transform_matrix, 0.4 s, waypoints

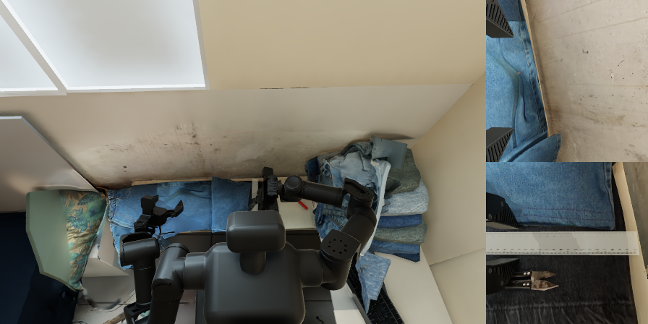R 366 -58 21, 2 28 -96, -8 -96 -28, 41. L 381 344 141, 80 -21 -57, -26 -97 1, 108. Camera -134 41 1251, 53 -3 -84, -4 -100 1
right matrix: 0.996 -0.084 0.022 0.366 -0.087 -0.957 0.275 -0.058 -0.002 -0.276 -0.961 0.021; gripper: 0.041
left matrix: 0.547 -0.255 0.797 0.381 -0.140 -0.967 -0.213 0.344 0.825 0.005 -0.565 0.141; gripper: 0.108

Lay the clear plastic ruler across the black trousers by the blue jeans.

right matrix: 0.996 -0.086 0.021 0.349 -0.088 -0.975 0.203 -0.057 0.003 -0.204 -0.979 0.056; gripper: 0.061
